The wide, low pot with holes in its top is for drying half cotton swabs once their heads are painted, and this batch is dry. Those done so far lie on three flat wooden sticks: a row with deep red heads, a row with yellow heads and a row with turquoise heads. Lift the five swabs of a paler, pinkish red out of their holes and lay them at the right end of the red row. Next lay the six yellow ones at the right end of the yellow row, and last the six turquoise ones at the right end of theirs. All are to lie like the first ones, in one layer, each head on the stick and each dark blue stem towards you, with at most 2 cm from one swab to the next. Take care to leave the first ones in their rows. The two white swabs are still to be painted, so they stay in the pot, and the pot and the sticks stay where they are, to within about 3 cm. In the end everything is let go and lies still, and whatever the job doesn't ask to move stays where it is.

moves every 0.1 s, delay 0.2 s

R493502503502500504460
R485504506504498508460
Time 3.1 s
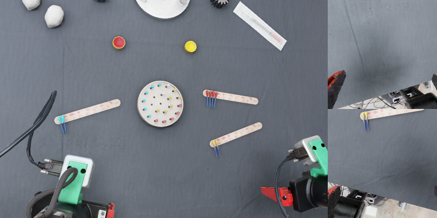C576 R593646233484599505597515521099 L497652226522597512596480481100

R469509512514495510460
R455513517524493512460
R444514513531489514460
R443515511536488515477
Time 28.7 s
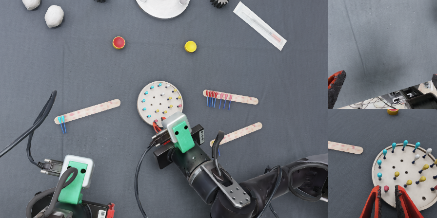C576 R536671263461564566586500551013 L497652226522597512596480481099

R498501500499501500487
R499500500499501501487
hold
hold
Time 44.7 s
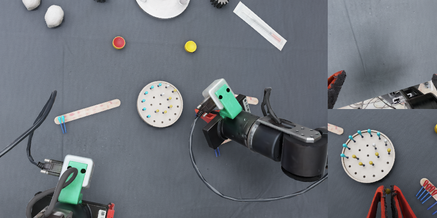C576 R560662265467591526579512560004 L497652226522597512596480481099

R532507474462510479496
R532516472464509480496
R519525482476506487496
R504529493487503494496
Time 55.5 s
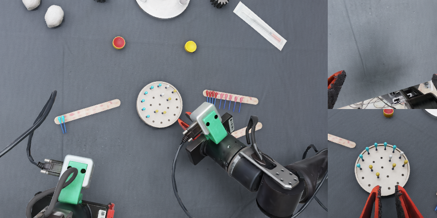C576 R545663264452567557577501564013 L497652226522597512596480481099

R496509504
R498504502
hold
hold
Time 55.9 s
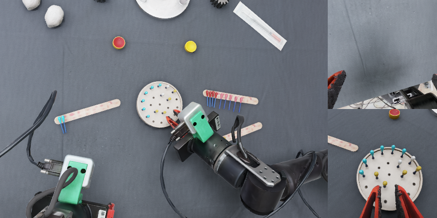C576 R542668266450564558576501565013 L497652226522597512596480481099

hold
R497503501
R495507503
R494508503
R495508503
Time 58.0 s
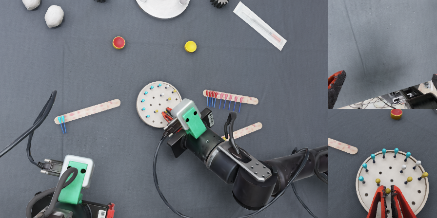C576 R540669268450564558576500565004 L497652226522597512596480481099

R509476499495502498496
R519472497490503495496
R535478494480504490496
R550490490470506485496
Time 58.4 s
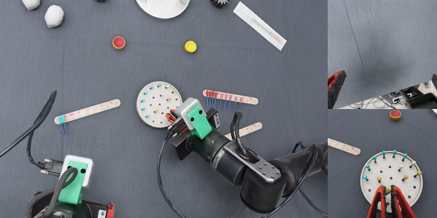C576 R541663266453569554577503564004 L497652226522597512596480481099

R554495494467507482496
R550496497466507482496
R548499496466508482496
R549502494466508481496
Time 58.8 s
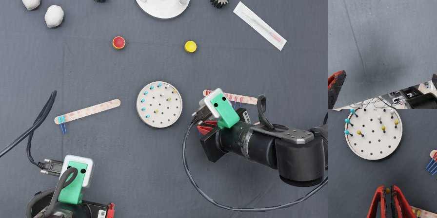C576 R559661260474595518582512556004 L497652226522597512596480481099

R543512492470507484496
R536519491474506487496
R521524493484504492496
R507525497493503496496
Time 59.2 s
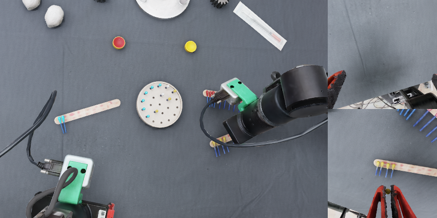C576 R576664257498597475590513542004 L497652226522597512596480481099

R499517498497501499496
R498510499
R499504501
hold
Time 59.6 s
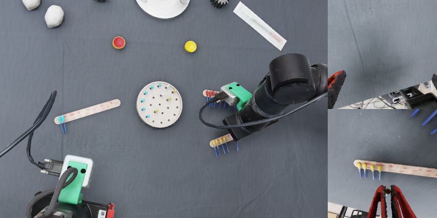C576 R581673255502593464592512537004 L497652226522597512596480481099

hold
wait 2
R500505500
R500509499
R500511498
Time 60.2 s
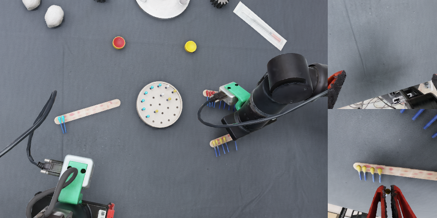C576 R580674255502593464592512537004 L497652226522597512596480481099

R500510498
R500507499
R499504500
R499502500500500500514
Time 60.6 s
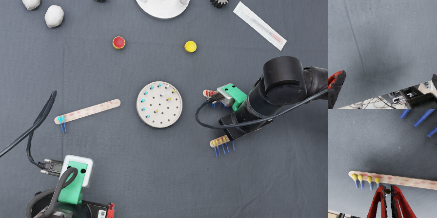C576 R581677255502593464592512537004 L497652226522597512596480481099

R500501500500500500509
R500500500500500500505
hold
hold
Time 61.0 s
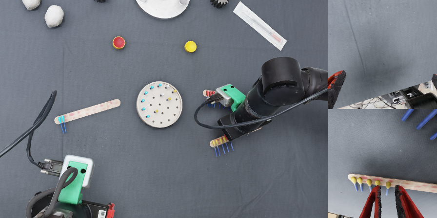C576 R580678255502593464592512537013 L497652226522597512596480481099

hold
R501489500501500500500
R502478500502500501500
R486468507514492510500
R472463515526486519500
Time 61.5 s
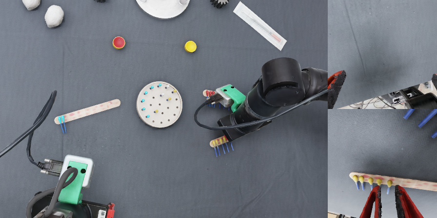C576 R580676255502593464592513538013 L497652226522597512596480481099

R461472514532482525500
R458485512533481526500
R459494508533480526500
R458498506532480526500
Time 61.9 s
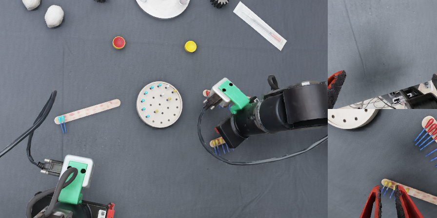C576 R566664261477597499576519562013 L497652226522597512596480481099

R456501508530482524500
R453504510528484522500
R463512506517489514500
R476519504507495507500
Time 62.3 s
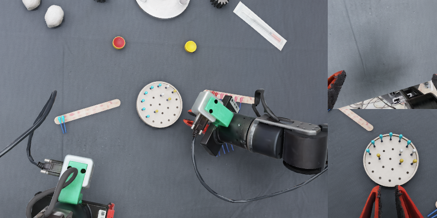C576 R547662266439574529549506587013 L497652226522597512596480481099

R486514503502498503500
R493509501
R497504500
R499502500
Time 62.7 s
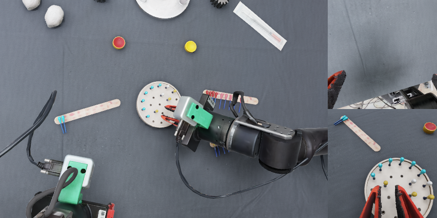C576 R538667267430564532542501591013 L497652226522597512596480481099

hold
hold
R497504500
R495508501
R494510501
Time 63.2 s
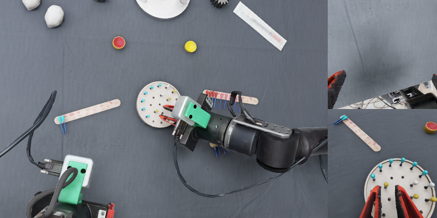C576 R537668268430564532542501591013 L497652226522597512596480481099

R494509501
R495506500
R497503500
R498501500500500500487
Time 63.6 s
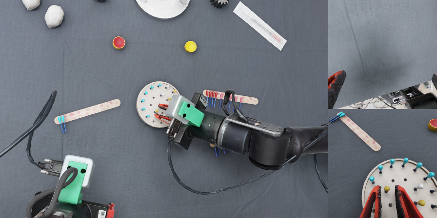C576 R536671268430564532542501591013 L497652226522597512596480481099

R500501500500500500487
hold
hold
hold
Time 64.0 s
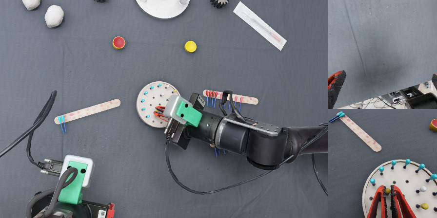C576 R535672268430564532542501591004 L497652226522597512596480481099

hold
R500498500
R500496500
R501494501
R502492502500501500497
R501490501
R500489501
R500485501
R500482501
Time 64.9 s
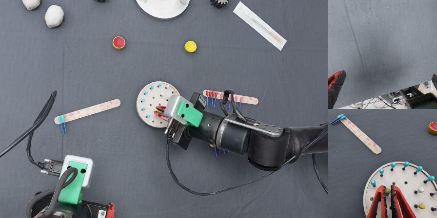C576 R535670268430564532542500591004 L497652226522597512596480481099

R510476498495503496497
R522472496490506492497
R541478494482511485497
R556491490473517478497
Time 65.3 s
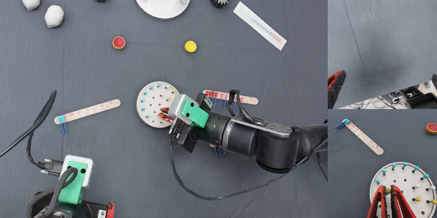C576 R537663266433569529545505589004 L497652226522597512596480481099

R557497491470519474497
R550497492470518474497
R548499493471519475497
R548501491470519475497
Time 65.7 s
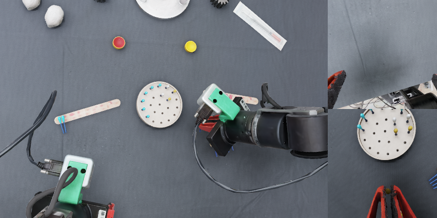C576 R559661261465593508568519571004 L497652226522597512596480481099

R549510490473517478497
R547518490476515481497
R527524493485510488497
R507527497493504494497
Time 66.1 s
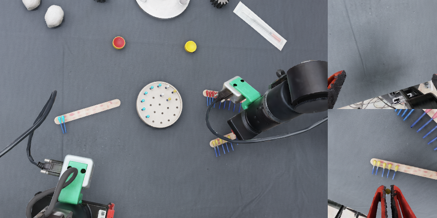C576 R578664257496596474588516544004 L497652226522597512596480481099

R499518499497501498497
R496511499
R498504501
hold
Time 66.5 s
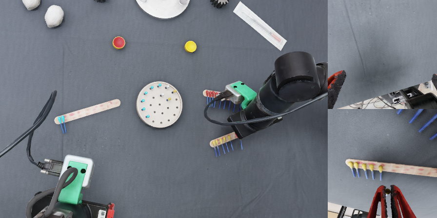C576 R583673256502593463592512536004 L497652226522597512596480481099

hold
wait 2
R501504500
R501508500
R501511500
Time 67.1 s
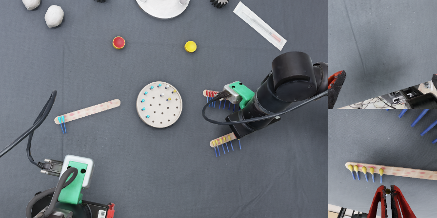C576 R583674256502593463592512536004 L497652226522597512596480481099

R500510499
R499507499
R499505499
R499502500500500501514
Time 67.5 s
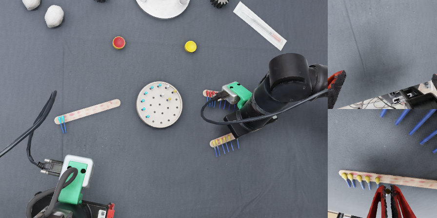C576 R583678256503593463592512536004 L497652226522597512596480481099

R500501500500500501510
R501501500500500500506
hold
hold
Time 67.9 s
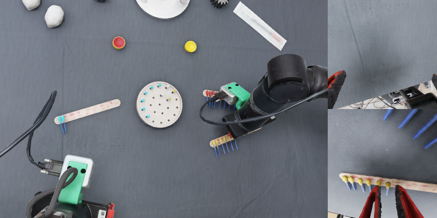C576 R583678256502593463592513537014 L497652226522597512596480481099

hold
R501491500
R502483500501501500500
R492471505514502503500
R483464511525502507500
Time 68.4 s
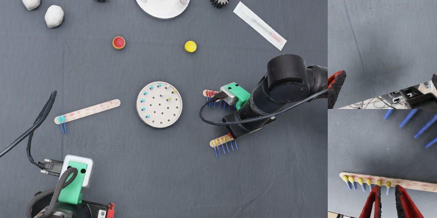C576 R583677256502593463592513537014 L497652226522597512596480481099

R470472511534501511500
R463484511539502511500
R459493505538501514500
R459497503538499516500
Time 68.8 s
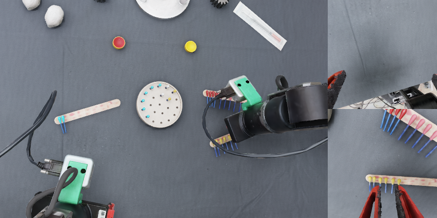C576 R574666262491600503593507535014 L497652226522597512596480481099

R459499503537499517500
R458502502536499517500
R458505504532502511500
R458509504526505507500
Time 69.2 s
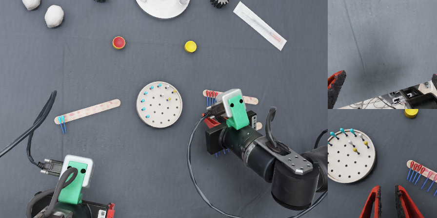C576 R559662267470576557592506540014 L497652226522597512596480481099

R467511507516505503500
R479514508507504501500
R489509509503502500500
R495506507
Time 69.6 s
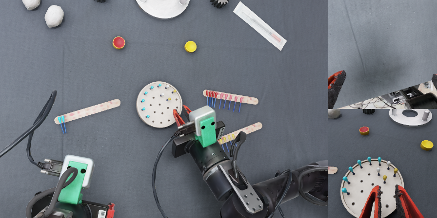C576 R545666270468551580593502536014 L497652226522597512596480481099

R497502503
R499500502
hold
hold
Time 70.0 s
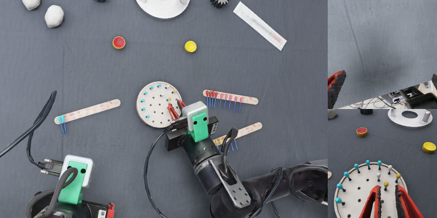C576 R544668272470550581594500535014 L497652226522597512596480481099

R498502504
R497505508
R497507509
R497507507
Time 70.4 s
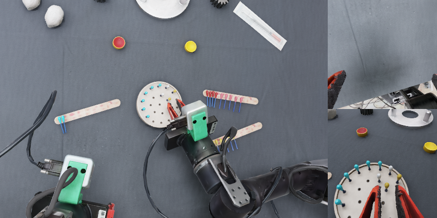C576 R544669273470550581594501535014 L497652226522597512596480481099

R498505504
R498502502
R499501501500500501486
R499500501500500501486
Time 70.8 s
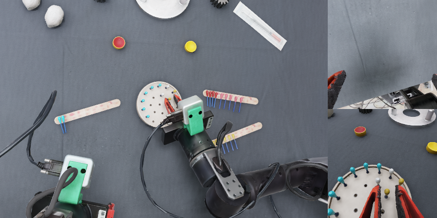C576 R543671275470549582594500535014 L497652226522597512596480481099

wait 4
R500498500
R500496500
R500494500
R500492500
R499490500
